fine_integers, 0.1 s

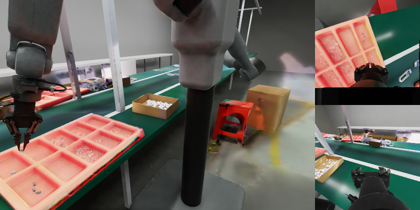R 297 -453 160, 76 30 -58, 36 -93 -1, 89. L 352 620 69, 17 24 -95, 33 90 29, 10. Camera -252 745 379, 51 -78 -36, -84 -55 -1
29740,-45300,15955,-26024,-4785,-13381,8940,35173,62036,6942,5370,29369,4151,1044

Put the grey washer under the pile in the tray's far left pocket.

29740,-45300,15955,-26024,-4785,-13381,8940,35741,63668,6058,5367,29323,4219,0
